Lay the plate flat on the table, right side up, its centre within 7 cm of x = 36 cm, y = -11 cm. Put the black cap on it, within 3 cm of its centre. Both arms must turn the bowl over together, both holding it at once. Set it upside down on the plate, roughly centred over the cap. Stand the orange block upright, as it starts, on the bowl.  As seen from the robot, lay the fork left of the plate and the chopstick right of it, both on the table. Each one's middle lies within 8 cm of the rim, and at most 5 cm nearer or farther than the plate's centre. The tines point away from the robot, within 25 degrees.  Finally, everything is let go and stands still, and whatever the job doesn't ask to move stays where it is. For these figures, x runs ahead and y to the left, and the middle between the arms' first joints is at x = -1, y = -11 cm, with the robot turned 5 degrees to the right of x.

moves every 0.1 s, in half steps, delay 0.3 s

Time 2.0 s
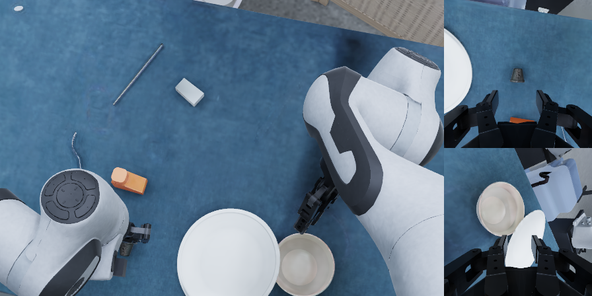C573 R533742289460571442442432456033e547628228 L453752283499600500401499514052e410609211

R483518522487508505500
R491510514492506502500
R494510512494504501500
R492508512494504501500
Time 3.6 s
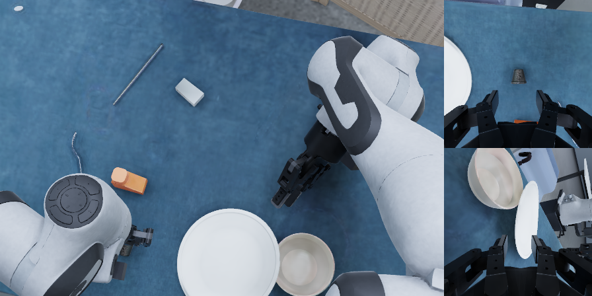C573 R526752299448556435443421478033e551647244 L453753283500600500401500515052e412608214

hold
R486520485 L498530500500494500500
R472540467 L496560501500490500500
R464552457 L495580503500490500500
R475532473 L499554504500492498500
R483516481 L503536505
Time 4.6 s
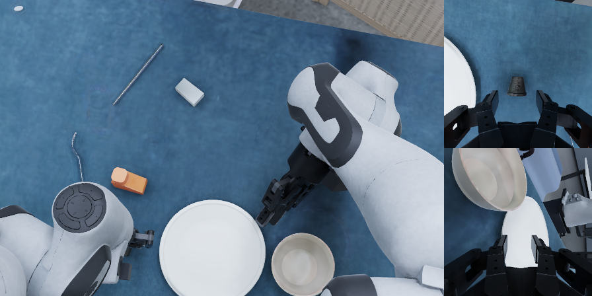C573 R518762289447555435443420479033e549646244 L452770282500600500400500508052e426611231

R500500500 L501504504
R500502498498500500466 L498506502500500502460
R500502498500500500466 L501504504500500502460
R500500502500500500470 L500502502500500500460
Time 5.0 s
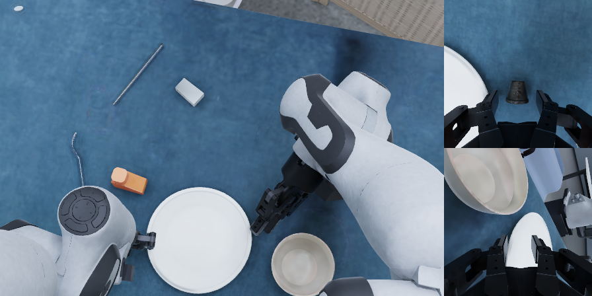C573 R517763288448555435443421479032e548645243 L452772283500600500400500508050e431612235

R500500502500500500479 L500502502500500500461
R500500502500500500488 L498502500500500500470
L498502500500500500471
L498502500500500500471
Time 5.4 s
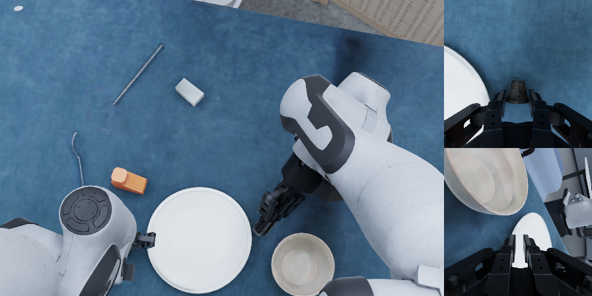C573 R517763288447555435443420479002e548645244 L453772283500600500400500508029e431613235

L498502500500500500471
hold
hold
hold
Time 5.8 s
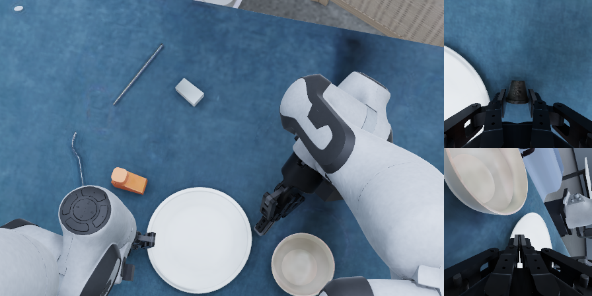C573 R517764288447555435443420479001e548644243 L453772283500600500400500508029e429612233

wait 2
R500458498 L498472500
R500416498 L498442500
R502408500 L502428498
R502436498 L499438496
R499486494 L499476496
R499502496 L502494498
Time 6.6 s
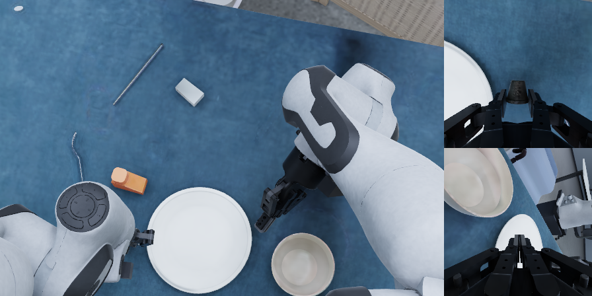C573 R517750289448556435443421478001e548640240 L453763284500600500400500508029e423610229

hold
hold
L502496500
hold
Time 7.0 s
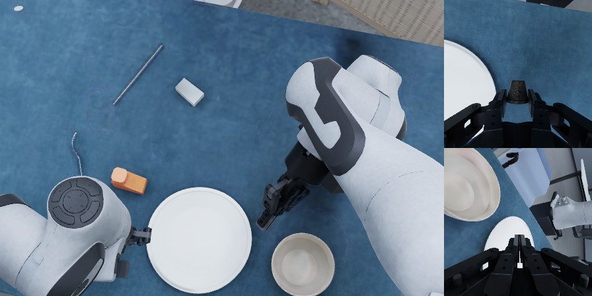C573 R517748288448555435443420479001e547637238 L452761283500600500400500508029e416609222

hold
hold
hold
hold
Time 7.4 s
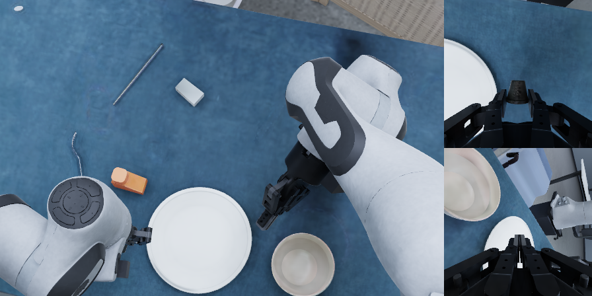C573 R517748288447555435443420479001e547637238 L452760283500600500400500508029e416609222

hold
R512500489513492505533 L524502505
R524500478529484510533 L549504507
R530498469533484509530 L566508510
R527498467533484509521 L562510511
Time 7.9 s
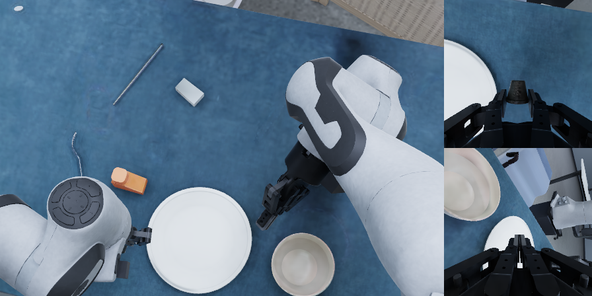C573 R518748288448556436446420474005e548635236 L453760283500600500400500508029e418609223

R524504472531482511513 L556506512
R524504472531482511500 L558504512
R527500473533484511500 L559508509
R526498471533484511500 L560508511
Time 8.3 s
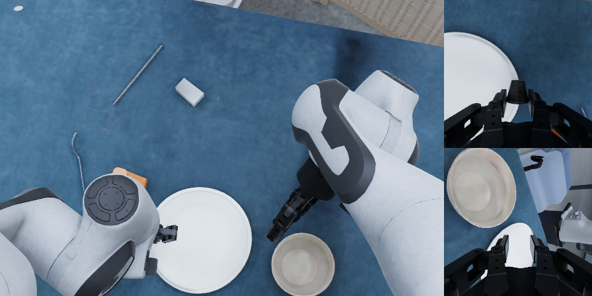C573 R524749282451567444457426449034e548627227 L466761285500600500400500508029e425610227

R524498470531484511500 L558508512
R523500474532484513500 L558506510
R523500474534482513500 L556516510
R524500472533484511500 L554522510
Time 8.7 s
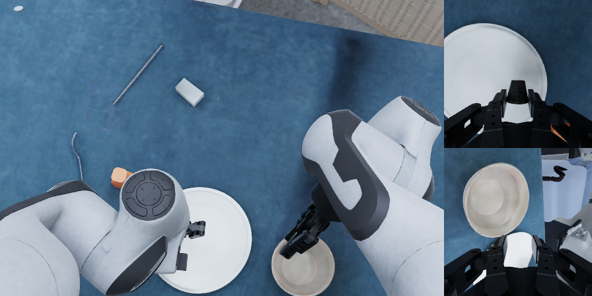C573 R530748277451575455471438428034e547620217 L478762287500600500400500508029e432612230

R522500472533484511500 L532538507
R523500474532484513500 L515548503
R525500476532484513500 L500540502
R525498476533484511500 L503524503
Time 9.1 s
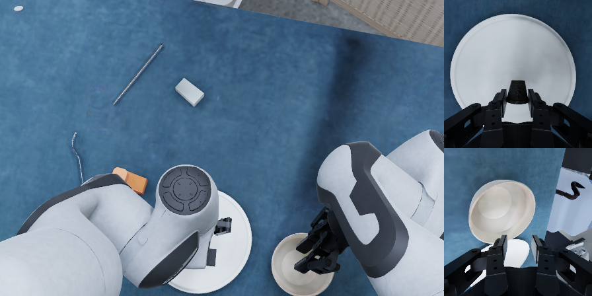C573 R536749271449580469489458410034e546615207 L488767288499600500400499508029e441615235

R518498480526488508500 L505506503
R511498483518490508500 L502506502
R515500484523488509500 L500506502500500500517
R524498480531486511500 L501504504500500500517
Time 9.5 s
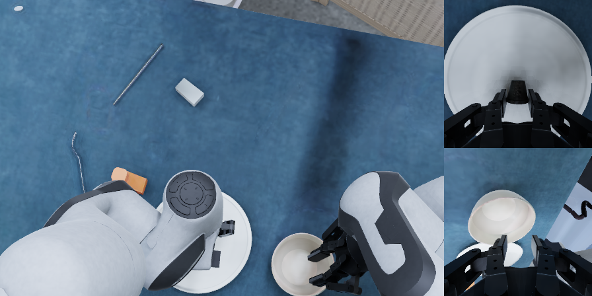C573 R540749267446582480502477403034e545612200 L488771288500600500400500508029e445617238

R516496482520492508500 L501502504500500500517
R511496485516492507500 L500504502500500500510
R508498492520486508500
R515500484520490508500
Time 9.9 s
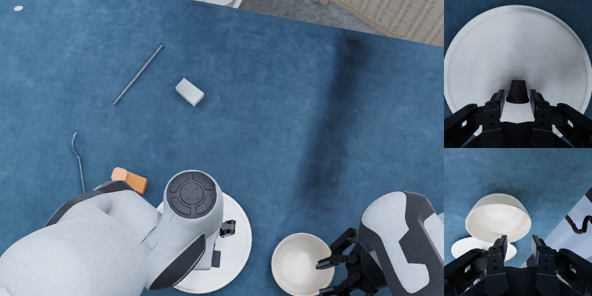C573 R544749263442581488511494401034e545611196 L488772289500600500400500508045e445618238

R511498487511496504500
R503498495509496504500
R503498497513494505500
R510498490513494505500
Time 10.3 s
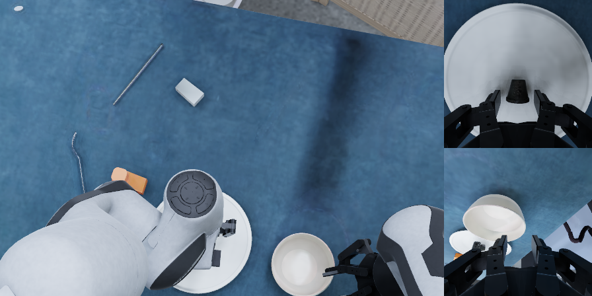C573 R547749261440580493517504401034e545611194 L488772289500600500400500508046e446618238

R511498487513494505500
R508496492513494505500
R503496495509496504500
R502496498
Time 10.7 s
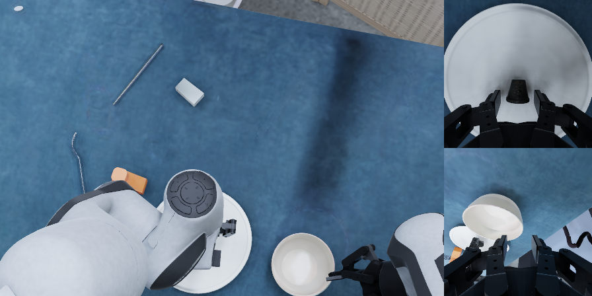C573 R548749259438578497522513403034e545611193 L488772289500600500400500508046e446618238

R496496501
R498496500
hold
hold
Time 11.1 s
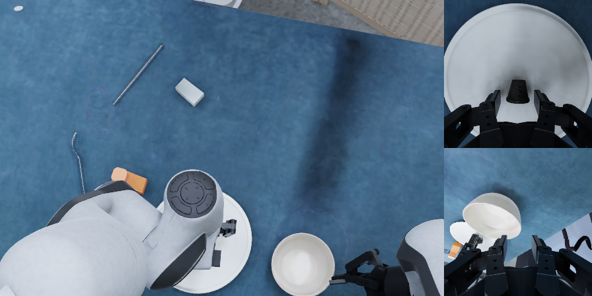C573 R549749259437578499523517404034e546610193 L488772289500600500400500508046e446618238

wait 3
R487520499 L500474500
R475540499 L500450500
R469554499 L499428506488498494524
R472548502 L499428513475494491524
R484528504 L500452516478496493521
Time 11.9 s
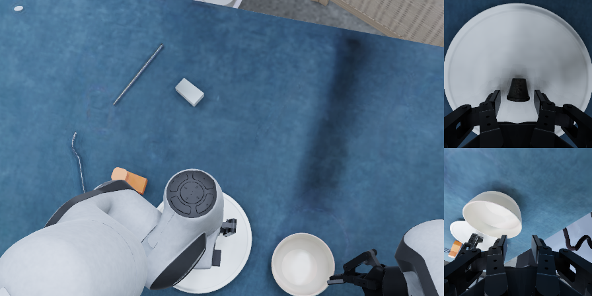C573 R546752258436577499523517404034e546611194 L489768289500600500400500508046e443616237

R482526502 L506466517475496491512
R478532501 L507470515469492489500
R478530501 L504462528462492484500
R488520503 L504460534464492486500
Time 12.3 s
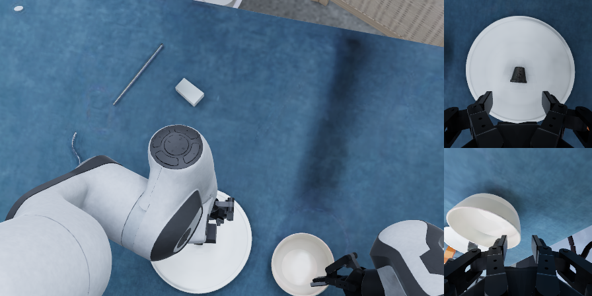C573 R542759258436577499523517404034e548613200 L489757292506599485400507503070e436613234

R499506504 L508474519471494488500
R498506502 L507482513480496492500
R498506500500500500466 L504474516475494491500
R498504500500500500466 L503462522466494487500
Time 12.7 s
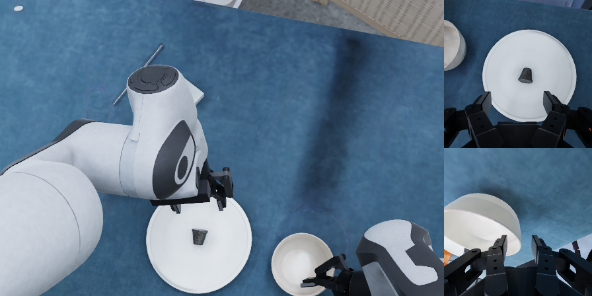C573 R539763258437577499523517404034e548614203 L490749297519590460402517493070e436616241

R500502502500500500469 L501460533462494484500
R500502502500500500478 L503464532464492486500
R500502502500500500488 L508464525464492486500
R500502502500500500494 L506458527464492486500
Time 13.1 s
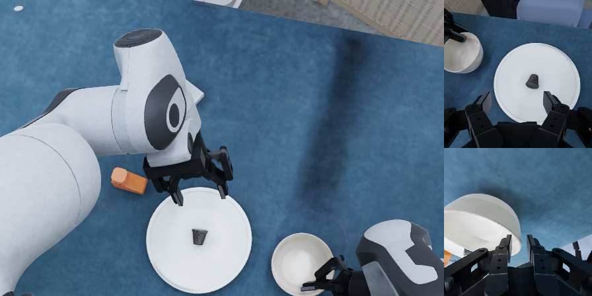C573 R538763258436577499523517404013e548614204 L490743301528578444404523484070e438619248

R500478502500500500494 L503460530464492486500
R500454502500500500494 L503462530464492486500
R495430505500502500494 L503466522469494489500
R490426508500506500494 L502470520475496491500
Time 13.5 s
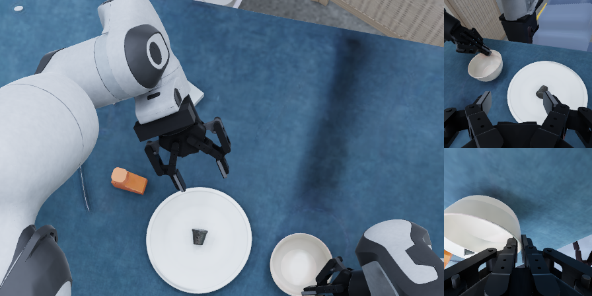C573 R538763258436577499522517404006e547613201 L491736306540558429408527471070e439627260

R486430511500506502494 L502472518478496493500
R491454506 L501480512485496495500
R485462516498506502494 L499482515484496493500
R476460528498512502494 L503474512480496492500
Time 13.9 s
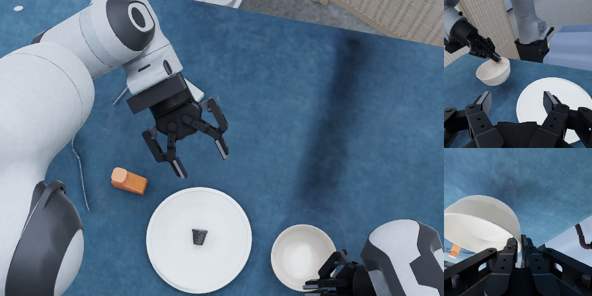C573 R536747261436577502519519404006e542610190 L492730311547539421412528461070e438635269

R466444540501514504494 L500470518475496491500
R475458526500510502494 L498482517485498495500
R479464523500510502494 L499480515484498493500
R475460532501514504494 L503472514480496492500
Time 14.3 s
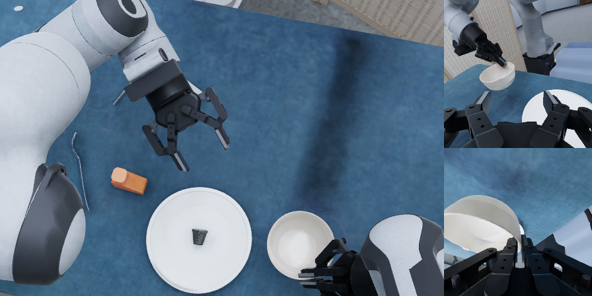C573 R532738267435576507511519402005e538609184 L492727314552525418415527454070e437640274

R465444543503514503494 L498472519475494491500
R473462527500510502494 L495482515484496493500
R479468525500510502494 L499478513484498493500
R476460532501514504494 L503472514480498494500
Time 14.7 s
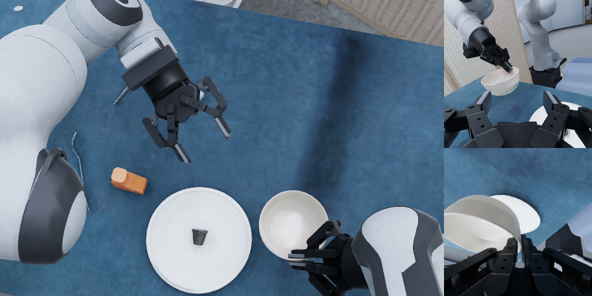C573 R526729274434574514502520402005e535608179 L493723317556511418418525448070e435645279

R465444543503514503494 L501472520477496491500
R473462527502510502494 L496482517484496493500
R479468525500510502494 L497478513484498493500
R478462532500514502495 L499472515480498492500
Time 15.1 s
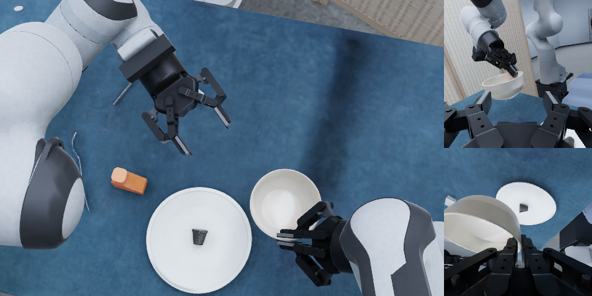C573 R521721281434572520493521402005e533608176 L493719319558499419421522443070e433650282

R467444542502514502495 L501472520475496491500
R473462527500510502495 L495482515484496493500
R479468525501510504495 L497478513487498495500
R479462535501514504495 L499470515482498494500
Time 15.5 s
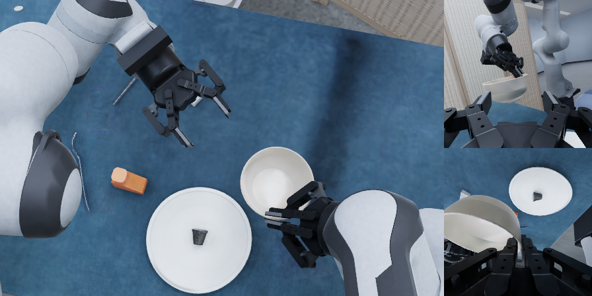C573 R515712288435571527483521404005e531609172 L494715323561483422424518437070e431655285

R465446545503516503495 L501470520475496491500
R473462527500510502495 L495482515482496492500
R479466523500510502495 L495480513484496493500
R479460533500514502495 L497470515482498494500
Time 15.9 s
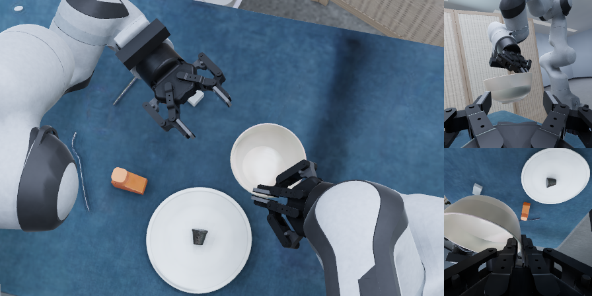C573 R510703296436569534474522406005e529609170 L494711326562471427427513432070e429658287

R467444544503516503495 L498468519477496491500
R473464527500510502495 L497482513484496491500
R484472522500508502495 L496482511486498493500
R485470524500510502495 L496476511487498495500
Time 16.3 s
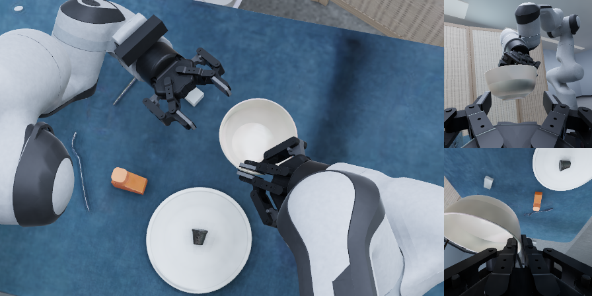C573 R505696302438568540465522409005e528609169 L495707328563460433430508429070e427660288

R478464528502510502495 L497476513484498493500
R480476521500508502495 L496484509487498495500
R489484517500506502495 L495486507491500496500
R493484514 L495486505493500497500
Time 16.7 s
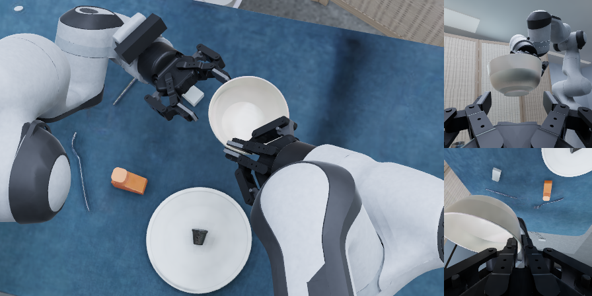C573 R501689307440566544459522411005e528609169 L495704331563451439432504427070e426662289

R492486512500504500495 L495486505493500497500
R495492507 L495490503
R495494505 L496490501497500497500
R495492507500502500495 L495488503495500497500
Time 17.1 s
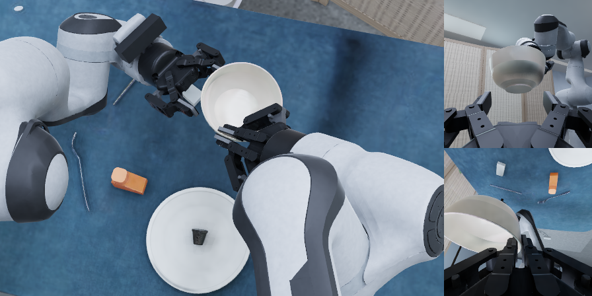C573 R499686310441566547455521413005e527609170 L495703332562446443433501426070e425662289

R494488510 L495488503495500497500
R494488510500504500495 L495490503495500497500
R495494505 L494490501
L496492501
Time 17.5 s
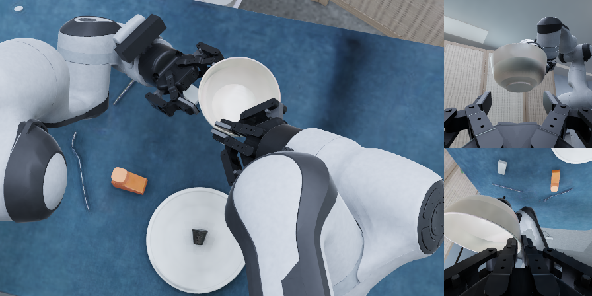C573 R498684311441565548454522414005e527609170 L495702333562444445434500425070e424662289

L494494501
L494494501
L494494501
L496496501
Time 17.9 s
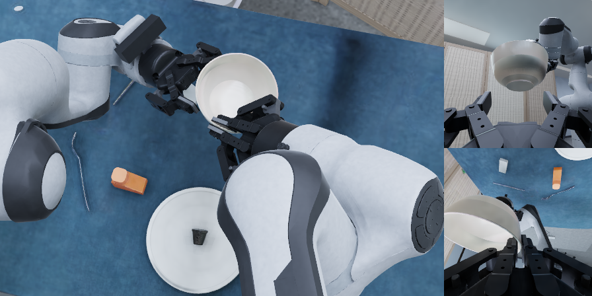C573 R498684312442565548453521414005e527609170 L495702333562443446434500425070e424662289

hold
hold
hold
hold
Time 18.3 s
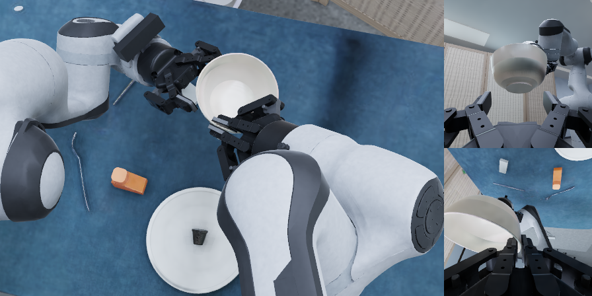C573 R498684312442566548453521414005e527609170 L495701333562443446434500425070e424662289

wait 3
L515496484498500498500
L528492471495500497500
L535490465
L529492475498498498500
L517492484
L513496487496498499500
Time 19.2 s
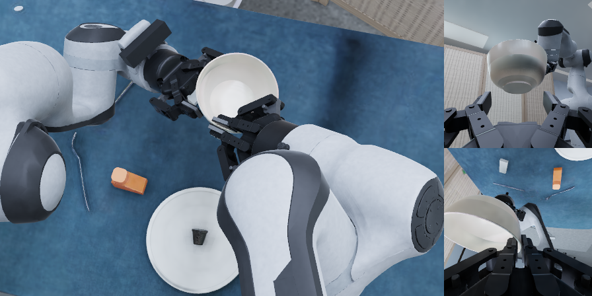C573 R498684312442566548453521414005e527609170 L499700328560440446433499426070e425660289

L512498489
L512488491
L511480493
L511480493
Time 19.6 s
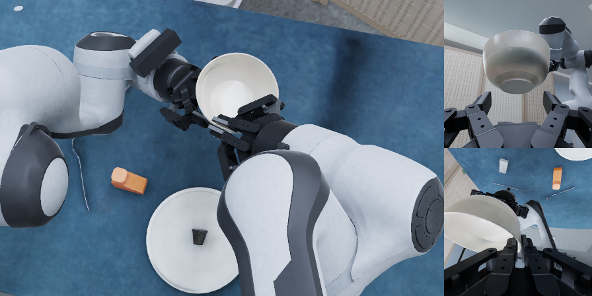C573 R498684312442566548453521414005e527609170 L502699325559439447433499426070e426658287

L507490496
L504498499500498500460
L502500502500498500460
L502500502500498500460
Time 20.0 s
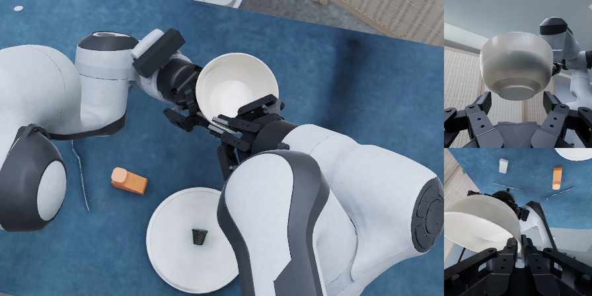C573 R498684312442566548453521414005e527609170 L503696324559439447433499426069e427656286

L502498498500500500460
R500506498 L502494498500500500460
R500508498 L501492496500500500460
R500508498 L501492496500500500460
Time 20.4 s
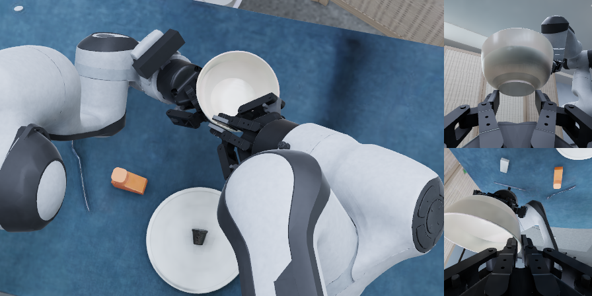C573 R498683312442565549453522414005e527609170 L503697325560439448434499425046e427655286

R500508498 L501494496500500500460
R500510500 L503494497
R500510500 L503496497
R500510500 L503496497
